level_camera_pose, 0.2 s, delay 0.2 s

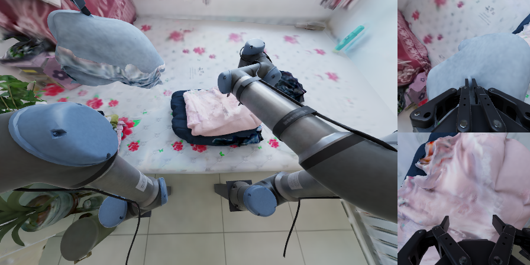R 240 559 467, 6 100 -1, 67 -5 -74, 88. L -407 205 566, -4 93 37, 77 27 -58, 9. Camera 761, 3 92 40, 100 -3 0
R560640367506600499567495426088 L398551391496593537577527442009

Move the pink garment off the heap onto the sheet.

R540644356507600500571495429088 L398551391496593537577527442000
